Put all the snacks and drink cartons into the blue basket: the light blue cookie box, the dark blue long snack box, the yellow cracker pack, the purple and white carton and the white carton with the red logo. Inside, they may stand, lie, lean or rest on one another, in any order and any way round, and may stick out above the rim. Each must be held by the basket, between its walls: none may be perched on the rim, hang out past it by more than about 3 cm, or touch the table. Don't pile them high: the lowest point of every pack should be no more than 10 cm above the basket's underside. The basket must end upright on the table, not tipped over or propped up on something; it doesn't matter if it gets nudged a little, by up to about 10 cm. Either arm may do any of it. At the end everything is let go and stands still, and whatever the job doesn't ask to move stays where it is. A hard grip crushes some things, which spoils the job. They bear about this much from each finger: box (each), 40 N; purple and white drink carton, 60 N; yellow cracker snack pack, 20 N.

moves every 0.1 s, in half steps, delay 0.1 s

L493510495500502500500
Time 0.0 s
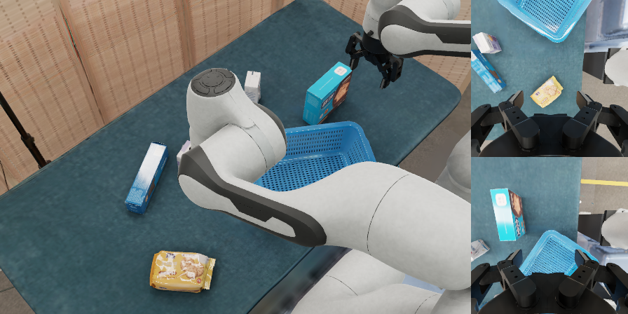C555 R584719462503600500569498427085e664632377 L490715377499600500567500426085e572632291

L485518489500506500500
L468542477500522500500
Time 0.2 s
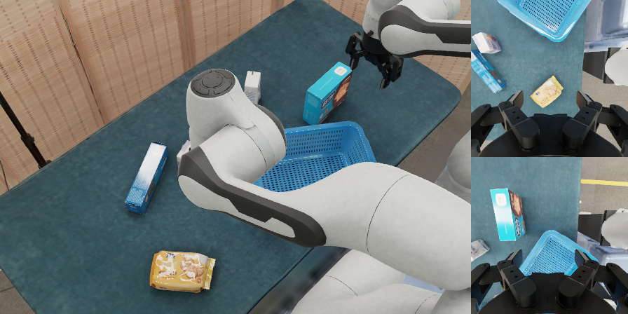C555 R584719462503600500569498427085e664632377 L489717376499600500566500425085e572632291

L457558473500536500500
L451580468501548498500
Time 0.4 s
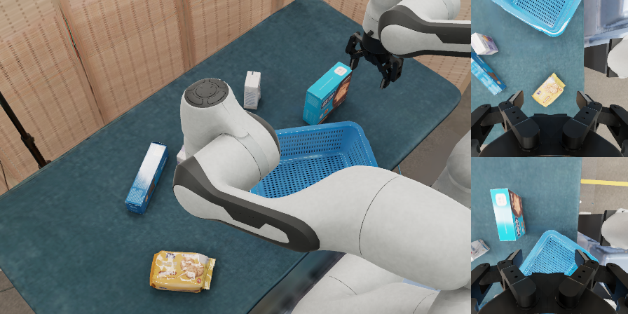C555 R584719462503600500569498427085e664632377 L485723373499600499555500417085e569631292

L449588467501558498500
L451596468501558498500
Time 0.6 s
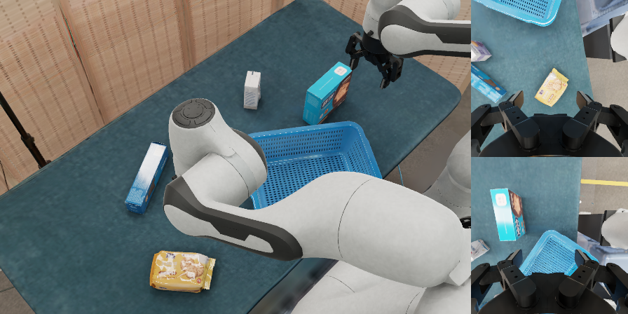C555 R584719462503600500569498427085e664632377 L480732369500600499536499407085e565629294

L452598470502556501500
L456606472502548501500
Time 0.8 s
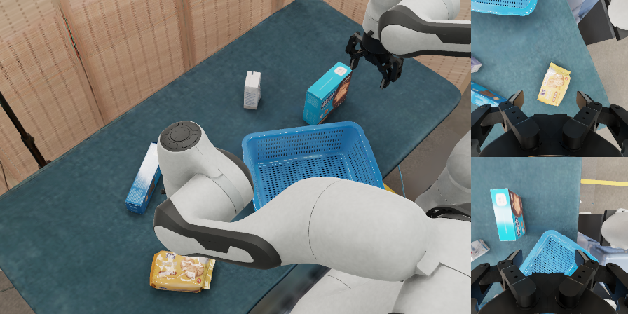C555 R584719462503600500569498427085e664632377 L475742366500600500515500401085e558627298

L457612473500542500500
L464606478500530500500
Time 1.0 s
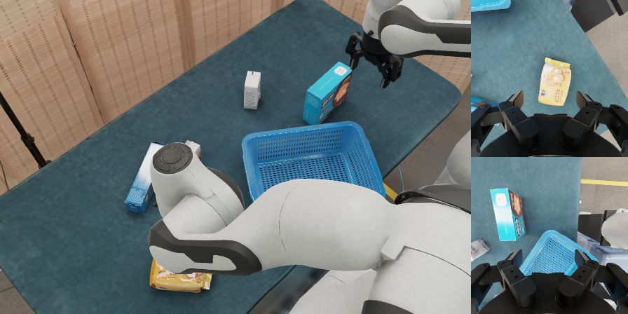C555 R584719462503600500569498427085e664632377 L471753362500600500500500400085e550625304

L470594485500520500500
L482564492502510501500
